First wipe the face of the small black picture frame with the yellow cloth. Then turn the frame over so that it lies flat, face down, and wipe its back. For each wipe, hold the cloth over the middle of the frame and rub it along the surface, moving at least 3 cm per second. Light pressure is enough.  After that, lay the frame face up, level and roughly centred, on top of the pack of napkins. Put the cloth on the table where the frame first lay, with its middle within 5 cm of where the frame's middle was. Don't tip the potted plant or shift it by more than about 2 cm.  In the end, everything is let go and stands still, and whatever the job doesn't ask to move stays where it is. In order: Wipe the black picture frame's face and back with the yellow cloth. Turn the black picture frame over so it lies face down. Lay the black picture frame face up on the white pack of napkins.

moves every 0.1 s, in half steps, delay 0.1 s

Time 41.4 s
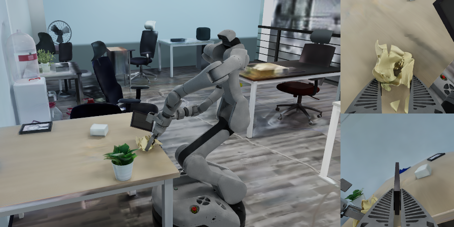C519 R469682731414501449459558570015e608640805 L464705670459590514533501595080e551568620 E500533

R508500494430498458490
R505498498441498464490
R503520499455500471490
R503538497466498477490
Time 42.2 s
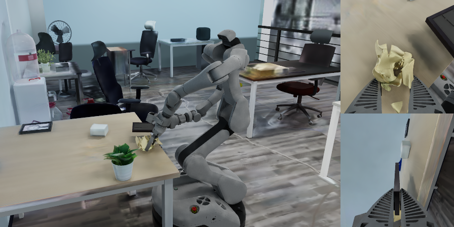C519 R471693729415501447496600509015e607642800 L464704670459590514533501595080e551567621 E500533

R494552500488500492490 L492458529
R494536500492500497490 L484446545
R496516501 L489462536e494494506
R496508501 L488478545e485506512
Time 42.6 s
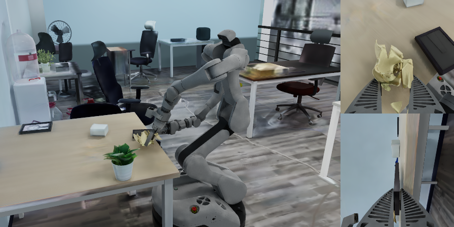C519 R471703729415501447501600501015e602645797 L463697676459590513532501595080e549565622 E500533

R496506501 L491494561
R496508501 L489492573
R496504501 L485492573
R497502501 L481490576
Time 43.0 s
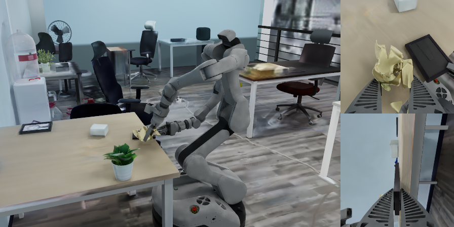C519 R471705729415501447501600500015e600646796 L461695687460591513533501594080e544566626 E500533

L481490578
R497500501500500500519 L480492580e465524539
R497500501500500500519 L481494578e467528539
R498500499500500500517 L494506570
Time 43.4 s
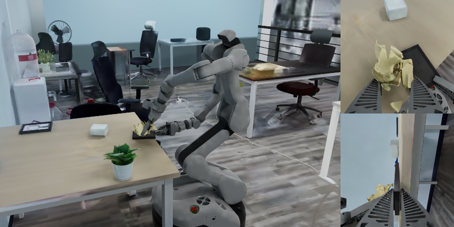C519 R471705729415501447501600500023e600646796 L456693701458590513532501595080e537568634 E500533

L498502542
L494504534
L488508534
L489510538
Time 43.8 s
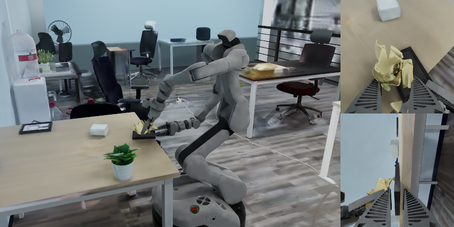C519 R471705729415501447501600500032e600646796 L455695710459591513533501594080e533571639 E500533

L491508533
L495502521
R500500500500500500468 L495504513
R500500500500500500468 L496506511
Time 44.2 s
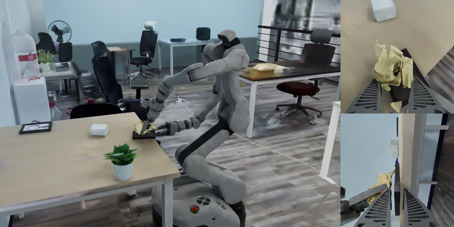C519 R471705729415501447501600500024e600646796 L454697714460591513533501594080e531573644 E500533

R500500500500500500485 L496508511
R500500500500500500485 L497508509
R500500500500500500485 L495508509
L497506508
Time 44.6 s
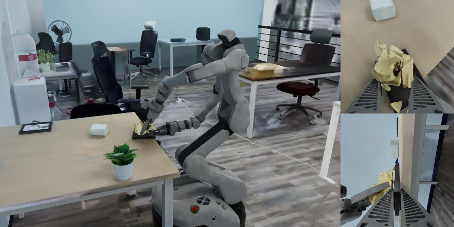C519 R471705729415501447501600500015e600646796 L453699716460590513533501594080e530574645 E500533

L498506506
L499508504
L497504501
hold
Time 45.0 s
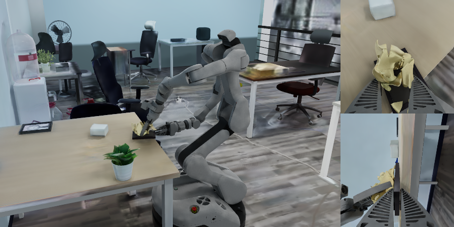C519 R471705729415501447501600500015e600646796 L453701716460591513533501594080e530575646 E500533

hold
hold
L484498497
L470498494
L476496496
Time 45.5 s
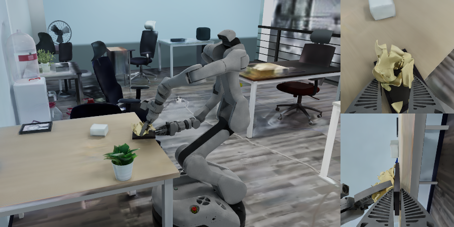C519 R471705729415501447501600500015e600646796 L451701717460590514533500595080e530575646 E500533

L490496503
L511494512
L524494517
L537496515
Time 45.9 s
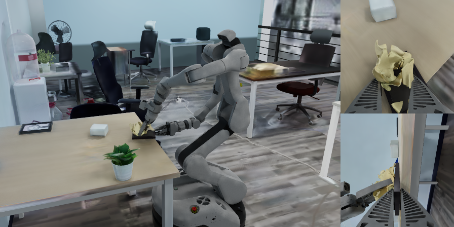C519 R471705729415501447501600500015e600646796 L450700717459590513533501594080e529575647 E500533

L540498506
L532500492
L521504482
L497502478
